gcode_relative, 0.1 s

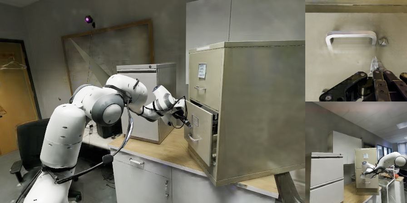R 734 -234 279, 44 -45 -78, 73 68 2, 1. Camera -183 -552 695, 81 53 -24, 54 -84 -4

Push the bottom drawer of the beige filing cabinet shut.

G91 G1 X3.5 Y-3.4 Z0.0 A-0.1 B0.0 C0.2 S0.0
